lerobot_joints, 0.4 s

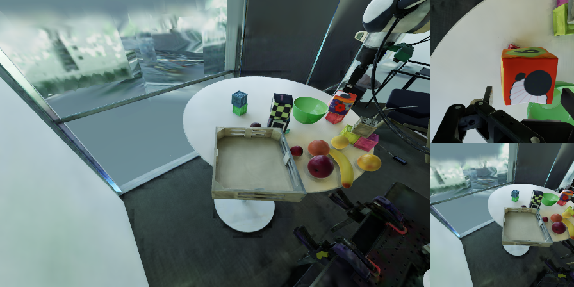R joints -26 29 -13 -95 9 124 -54, 538 -410 161, 0 0 -100, -24 97 0, 88. Camera 315 438 493, 58 -39 -72, -55 -83 0
{"j1.pos": -26.4, "j2.pos": 29.5, "j3.pos": -13.0, "j4.pos": -95.1, "j5.pos": 8.6, "j6.pos": 124.3, "j7.pos": -54.2, "grip.pos": 100}

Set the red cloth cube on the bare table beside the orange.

{"j1.pos": -26.9, "j2.pos": 32.5, "j3.pos": -12.0, "j4.pos": -98.1, "j5.pos": 9.6, "j6.pos": 130.2, "j7.pos": -55.6, "grip.pos": 100}
